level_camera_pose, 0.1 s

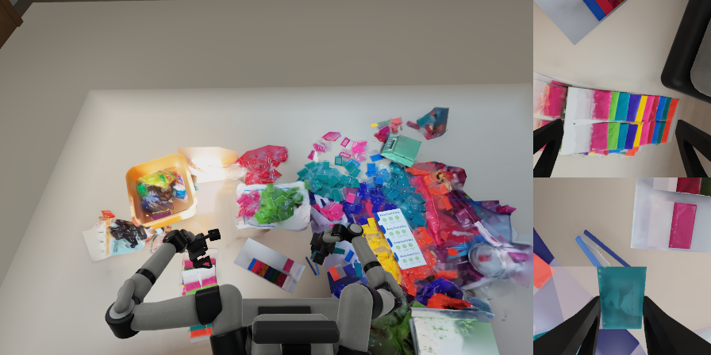R 202 1359 487, -25 95 -19, -90 -15 40, 33. L -257 1225 424, 39 91 -17, 33 -31 -89, 89. Camera 1465, -1 83 55, 100 2 0
R551840372475595481410485540033 L436806356539591483533469411089

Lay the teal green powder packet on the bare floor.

R545836372469592477413482545028 L438807356546587481538462416089
